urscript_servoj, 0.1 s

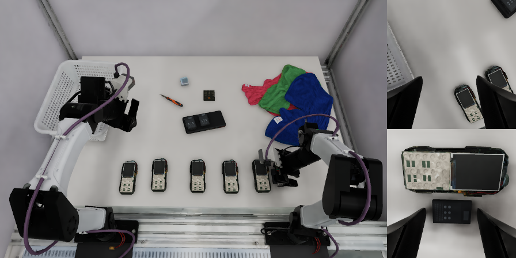R joints -7 85 41 -54 -33 -101, 196 -267 19, -4 55 -84, 100 4 -2, 70. L joints -4 75 66 -42 14 18, 324 254 187, 60 -29 -75, -44 -90 -1, 74. Camera -171 11 964, 50 2 -86, 1 -100 -1
servoj([-0.1303, 1.4784, 0.7083, -0.9367, -0.5716, -1.7682]) # right
rq_move(45) # right
servoj([-0.0735, 1.3038, 1.1447, -0.7358, 0.2386, 0.3055]) # left
rq_move(33) # left

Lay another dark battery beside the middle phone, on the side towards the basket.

servoj([-0.1350, 1.4612, 0.7435, -0.9804, -0.5681, -1.7706]) # right
rq_move(43) # right
servoj([-0.2677, 1.5588, 1.2798, -0.7165, 0.2521, 0.4057]) # left
rq_move(32) # left
